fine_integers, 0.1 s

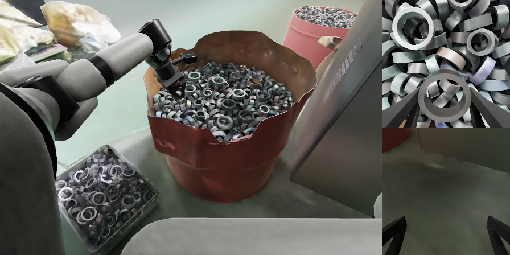R 194 -473 83, 92 -13 -37, -12 -99 5, 89. L 621 108 451, 19 -30 -94, -83 -55 0, 52. Base. Camera 64 59 851, 69 0 -72, 0 -100 0
19378,-47282,8322,25109,-1092,16883,8922,62130,10842,45109,25835,-13872,4709,5178,0,0,0

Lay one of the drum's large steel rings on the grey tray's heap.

19374,-47254,8312,25115,-1092,16881,8922,61166,12233,49416,25899,-13162,5199,3822,-6,6,4
